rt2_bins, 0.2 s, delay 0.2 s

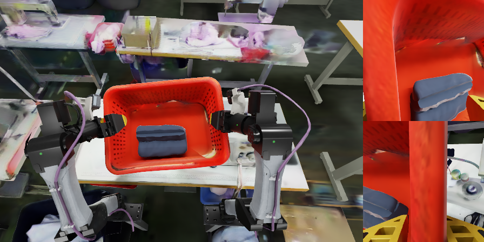R 242 -153 778, 61 53 -59, 33 -85 -42, 24. L 213 186 782, 69 -54 -48, -23 -79 56, 73. Camera -135 -45 1306, 56 2 -83, 4 -100 0

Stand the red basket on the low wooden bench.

0 128 128 127 128 129 128 255 128 128 128 128 128 128 48
